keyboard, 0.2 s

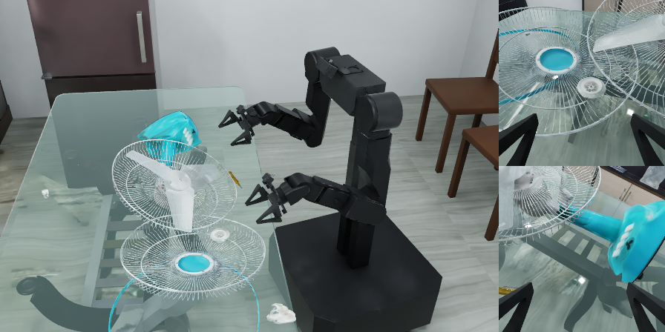R -85 1067 1775, -85 39 -35, -48 -30 83, 99. L 16 1094 1338, -86 39 -33, -35 2 94, 97. Camera 1201, 0 56 83, 100 0 0

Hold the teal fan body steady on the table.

R> a8 r12 s23 i2 q4 l1 x1 L> a6 r1 w1 q1 l1 x4
